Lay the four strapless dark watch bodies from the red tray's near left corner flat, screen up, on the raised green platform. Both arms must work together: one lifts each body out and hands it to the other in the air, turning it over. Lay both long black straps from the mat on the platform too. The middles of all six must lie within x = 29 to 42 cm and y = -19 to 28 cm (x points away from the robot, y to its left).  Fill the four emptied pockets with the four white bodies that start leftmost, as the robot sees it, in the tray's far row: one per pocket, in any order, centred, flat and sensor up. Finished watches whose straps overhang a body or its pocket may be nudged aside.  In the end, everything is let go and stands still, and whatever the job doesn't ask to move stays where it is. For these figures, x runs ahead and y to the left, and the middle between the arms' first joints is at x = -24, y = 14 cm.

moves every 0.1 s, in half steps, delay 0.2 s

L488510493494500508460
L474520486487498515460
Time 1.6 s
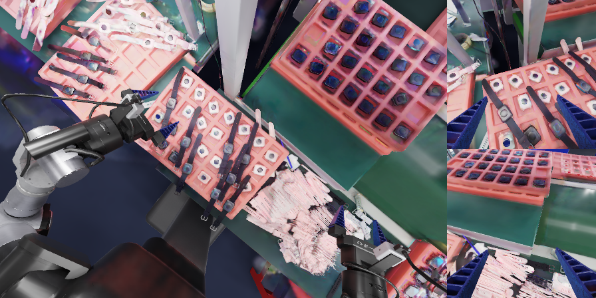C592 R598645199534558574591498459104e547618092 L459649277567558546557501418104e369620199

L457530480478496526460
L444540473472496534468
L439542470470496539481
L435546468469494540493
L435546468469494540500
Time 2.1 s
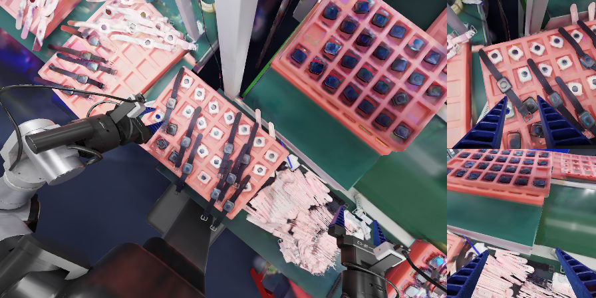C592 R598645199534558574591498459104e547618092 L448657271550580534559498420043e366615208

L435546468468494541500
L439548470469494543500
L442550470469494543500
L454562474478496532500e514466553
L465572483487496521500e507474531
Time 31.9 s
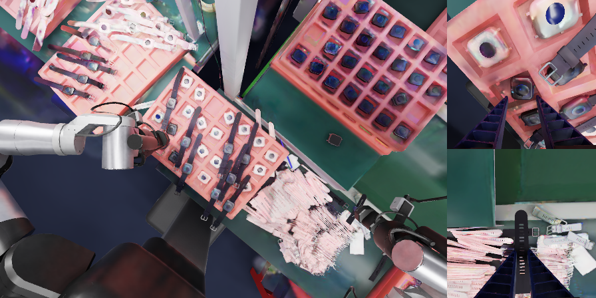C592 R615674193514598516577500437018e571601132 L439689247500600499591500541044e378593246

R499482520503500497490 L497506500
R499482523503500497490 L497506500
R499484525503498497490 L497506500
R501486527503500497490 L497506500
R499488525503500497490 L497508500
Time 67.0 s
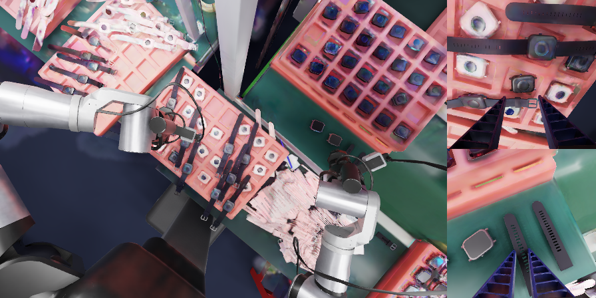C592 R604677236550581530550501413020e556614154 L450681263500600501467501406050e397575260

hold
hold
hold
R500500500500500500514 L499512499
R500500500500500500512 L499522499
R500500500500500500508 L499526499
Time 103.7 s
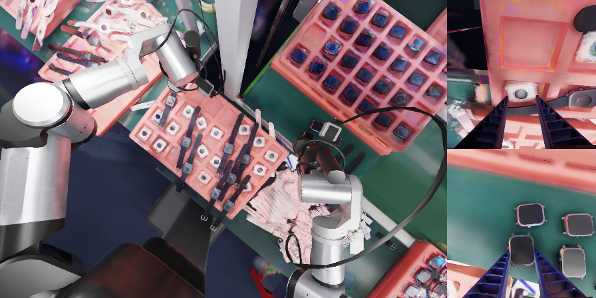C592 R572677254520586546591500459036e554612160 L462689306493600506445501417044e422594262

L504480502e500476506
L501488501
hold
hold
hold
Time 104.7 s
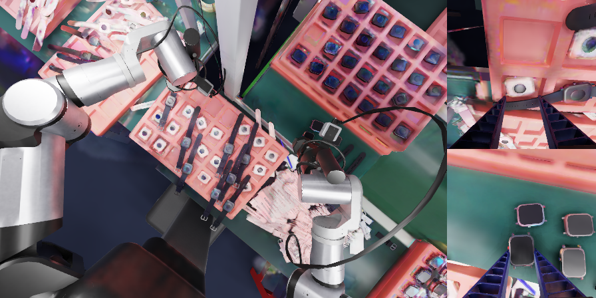C592 R572677254520586546591500459036e554612160 L462686305493600506445501417049e422591263

R500500500500500500510 L510504505499498501500
R500498500500500500507 L507506502
hold
R500488500 L494502500
R500478497 L493502501
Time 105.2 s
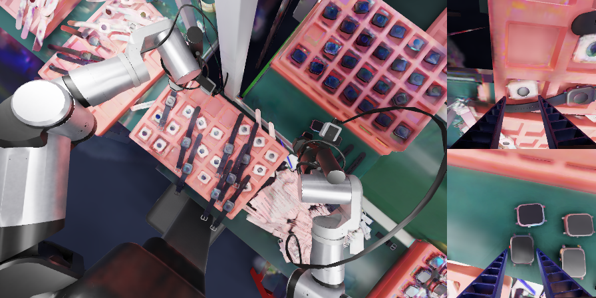C592 R572677254520586546591500459046e555612160 L464686306492600505446500416049e424592262

R499472499 L493502501
R499474499 L494504500
R500484500 L494502500
R500486500 L494502500
R499482499 L496502498
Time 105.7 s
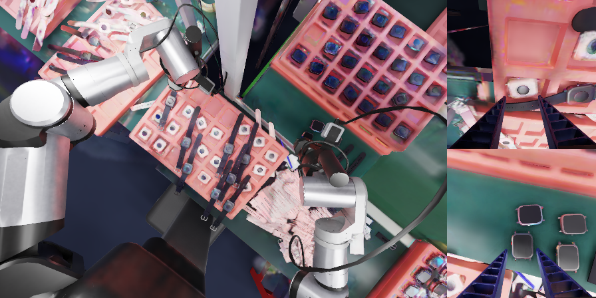C592 R572673253520587546591500459046e556610159 L463686306492600505446500416049e424592262

R500480500 L499504499
R501482499 Le500488503
R500484497 Le500488503
R499484499 L497496506
R500486500
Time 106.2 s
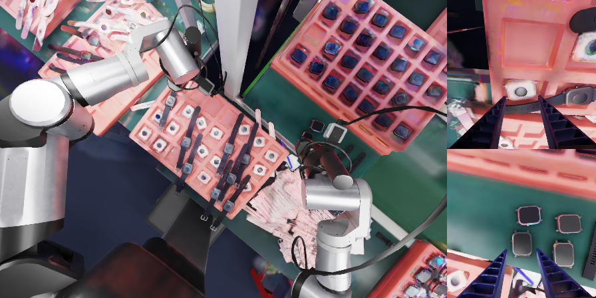C592 R572670253520587546591500459046e557609159 L463687306492600505445500416049e424591263

R500488500
R501488499
R499486499
R500486500
R500488500
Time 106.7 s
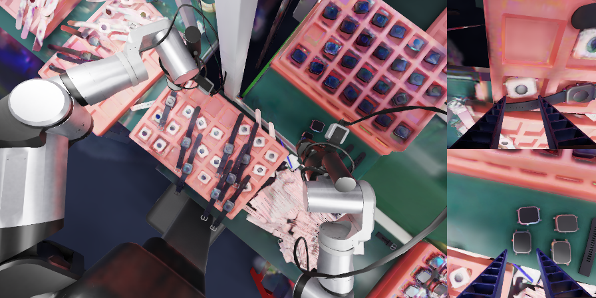C592 R571667252520587546591500459046e557609158 L462687306492600505446500416049e424591263

R501490499
R500492500 L500504500
R500494500 L500508500
L499510499
L499510499
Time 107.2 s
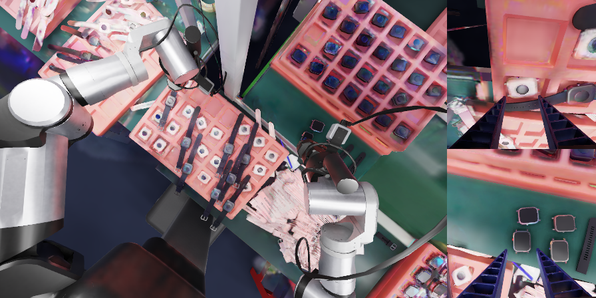C592 R571665252520587546591500459046e558608158 L463687307492600505446500416049e424591263

L499508499
L499504499
L496504498
L496504498
L496502498
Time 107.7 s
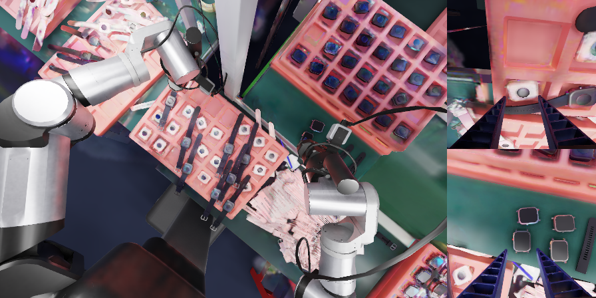C592 R571665252520586546591500459046e558608158 L463688306492600505446500416049e424591263

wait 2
L499504499
L499506499
L499504496499500499494
L497500494500500500494
L497498497
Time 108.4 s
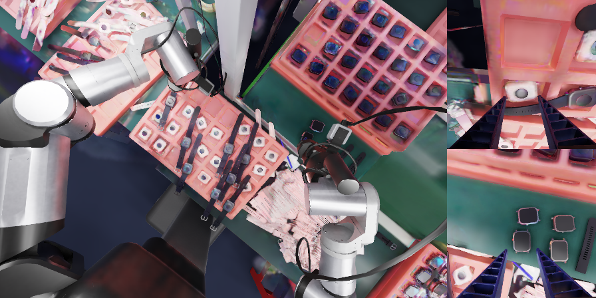C592 R571665252520586546591500459046e558608158 L462689306492600505445500416048e424592262

hold
L500500500500500500506
L500500500500500500506
hold
hold
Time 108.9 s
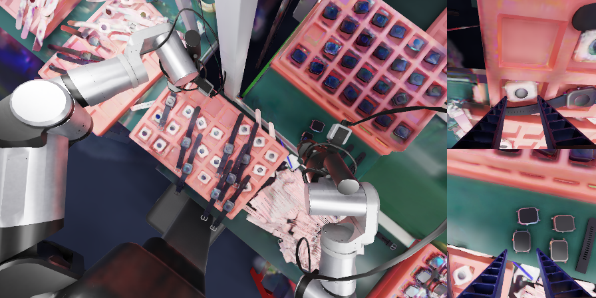C592 R571665252520586546591500459046e558608158 L462689306492600505446500416048e423592263

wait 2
L500504500
L500508500
L500510500
L501506501
L501504501500500500485
L500502500500500500485
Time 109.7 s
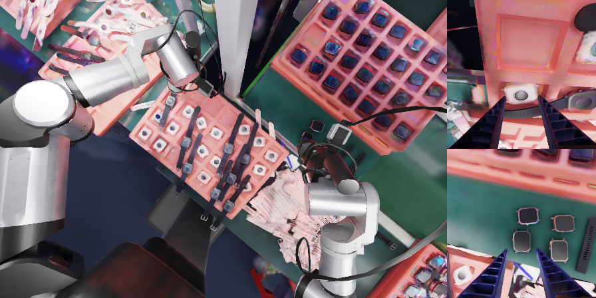C592 R571665252520586546591500459046e558608158 L462690306492600505446500416049e424592262

L500500500501500499487
L500500500501500499487
L500500500499500499487
hold
hold
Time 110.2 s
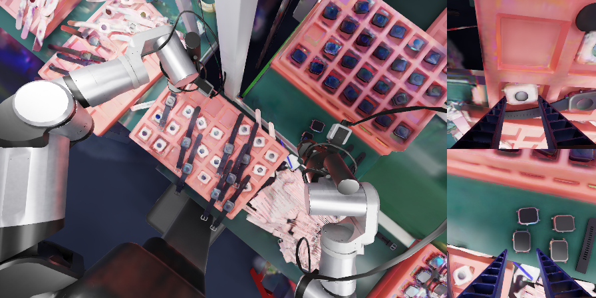C592 R571665252520586546591500459046e558608158 L462690306493600505445500416048e423592262

hold
hold
R509490492499502501514 L501484499
R518480481499506501514 L503468500
R535460467499512501507 L511446500
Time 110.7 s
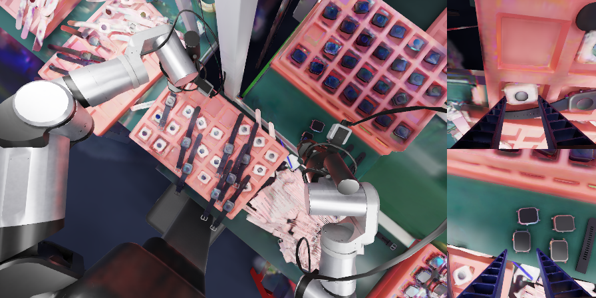C592 R571665252520587546591500459049e558608158 L462690305493600505446500416048e423592262

R541448456499514501500 L518434499
R548442452497516500500 L509440478
R544444453499514501500 L497450456501504499490
R535456467500512500500 L486476417500508500490
R526470475500508500500 L480496388500508500490
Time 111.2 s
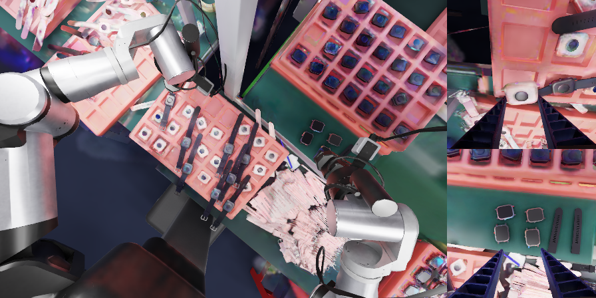C592 R581653241524588541586500448059e564603153 L462677302493600505446500416048e418585264

R509486489 L473508369499510501490
R504494496 L472506368497512500490
R499500501 L472506368497512500490
Re506486500 L472506368500510500490e469512491
Re507484499 L472506368499510501490e478524491
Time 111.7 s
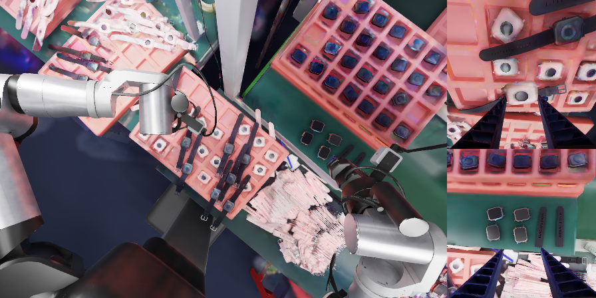C592 R586647237526588540583501444059e566600150 L456676273493600506442501419048e404580262

R503502497 L473504369497510500490
L478506395499508499490
L480510414497508500490
L487522449
L492532471
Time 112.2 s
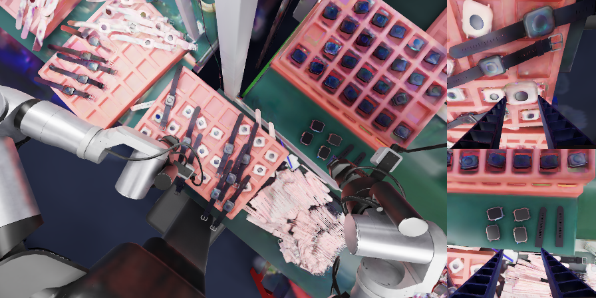C592 R586647237526588540583501444059e567599150 L450678242494600506437501422048e400585261

L495520491
L497506497
hold
hold
L499508501
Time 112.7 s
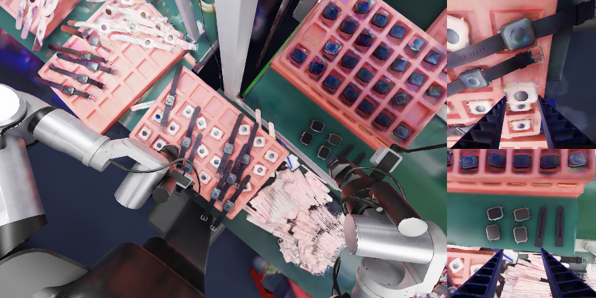C592 R586648237526588540583501444059e567599150 L448682237494600506436500423048e401589260

L500516503501502501490
L500520500
L499512501
L499510501500502500490
L499512501500504500490
L497514500
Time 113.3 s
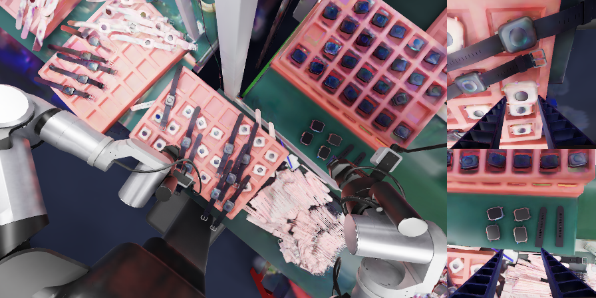C592 R586647237526588540583501444059e567599150 L448686237493600506435501424048e402591260

L500512500
L500510500500502500490
L503506500
L507504499
L510502499
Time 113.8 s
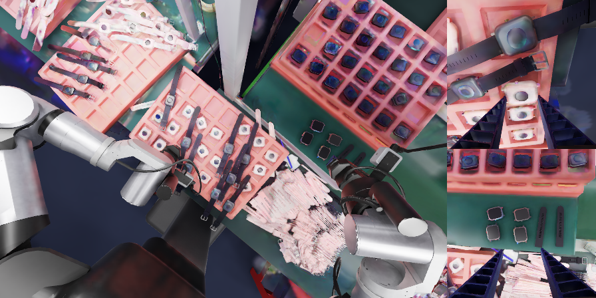C592 R586647237526588540583501444059e567599150 L448688237494600506433501425048e402593260

L508500500
L504498502
L503498503
L503502503
L503506503
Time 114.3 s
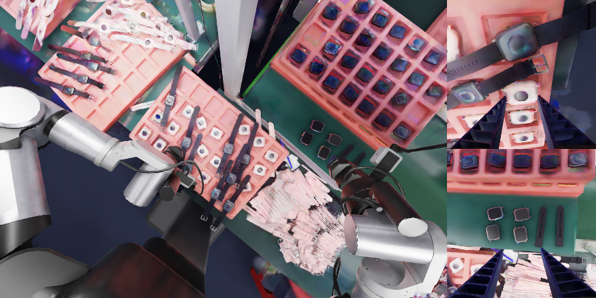C592 R586647237526588540583501444059e567599150 L450689236494600506433500426048e404594260

L501508501
L500506500
L500506500
L500508500
L499510501
L499506501
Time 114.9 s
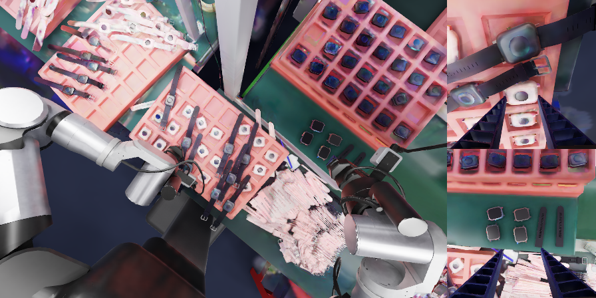C592 R586647237526588540583501444059e567599150 L450691237494600507433501426048e404595259

L500502500500500500514
L500502500500502500507
hold
hold
hold
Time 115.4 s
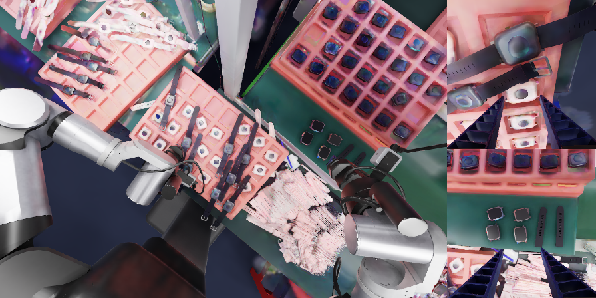C592 R586647237526588540583501444059e567599150 L450692237494600506433501426054e404595259

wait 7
L501482501
L501466501
L504446502500500500506
L503434503500500500506
L485432531
L464432555
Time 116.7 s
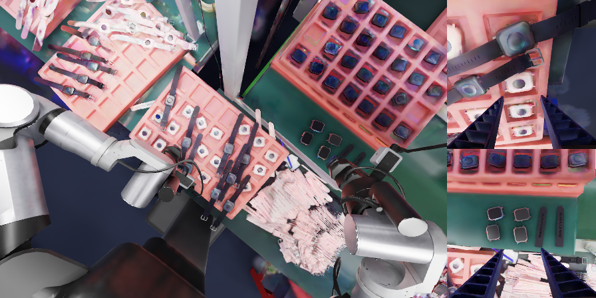C592 R586647237526588540583501444059e567599150 L449684236492600505433499426057e402590260

L452438572
L451446576
L460460562
L473472544
L489486521
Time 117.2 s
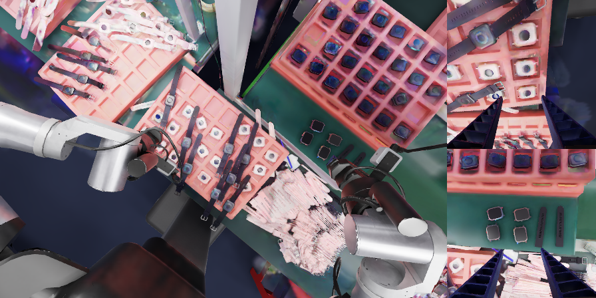C592 R586647237526588540583501444059e567599150 L438669251493600505432499426059e388570256

L500494508
hold
hold
hold
hold
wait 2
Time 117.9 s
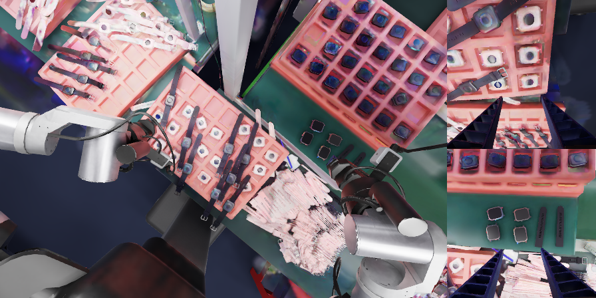C592 R586647237526588540583501444059e567599150 L436666255493600506433500426059e385566254

hold
hold
hold
hold
hold
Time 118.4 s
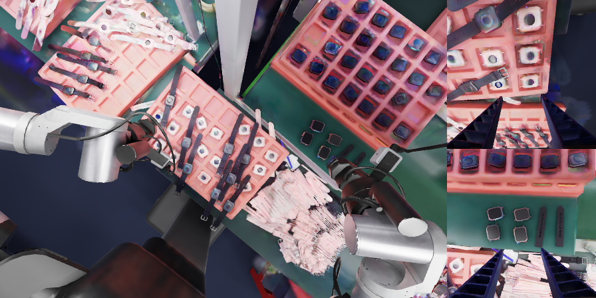C592 R586647237526588540583501444059e567599150 L436666255493600506433500426059e385565254

hold
hold
hold
hold
hold
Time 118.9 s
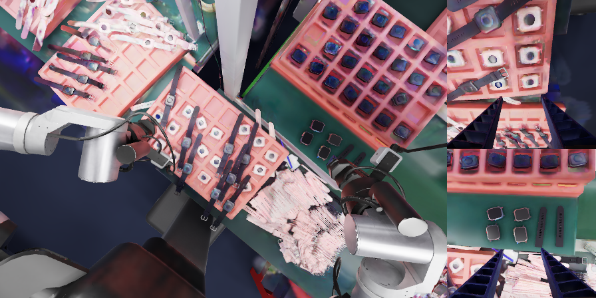C592 R586647237526588540583501444059e567599150 L436666255493600506433500426059e385565254

hold
hold
hold
hold
hold
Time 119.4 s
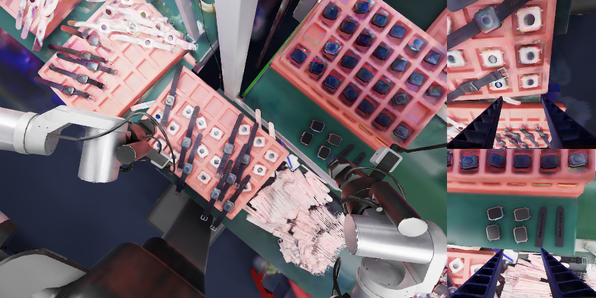C592 R586647237526588540583501444059e567599150 L436666255493600506433500426059e385565254

done
